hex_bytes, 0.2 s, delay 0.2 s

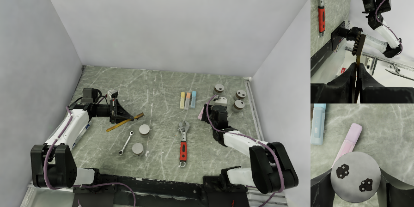R 306 838 462, 14 49 86, 99 -1 -15, 56. L -109 679 355, 96 25 12, 22 -96 20, 6. Camera 901, 0 85 53, 100 0 0

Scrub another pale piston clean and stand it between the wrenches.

7CE6E9788A0F80671BD4E800800800800800800FFF
